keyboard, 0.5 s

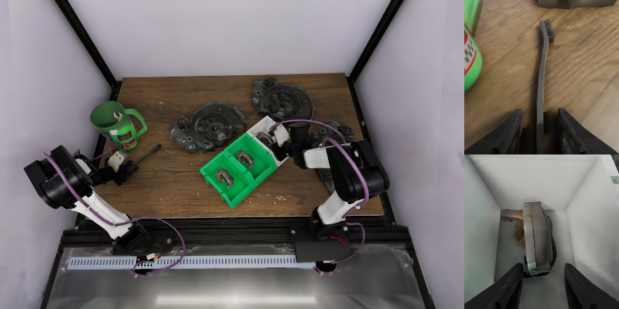R 152 882 503, -40 69 60, 78 -8 62, 39. L -422 903 421, 53 61 59, 74 0 -67, 32. Camera 916, -2 89 46, 100 2 0

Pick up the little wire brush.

R> d1 f1 l1 x1 L> a1 f1 x32
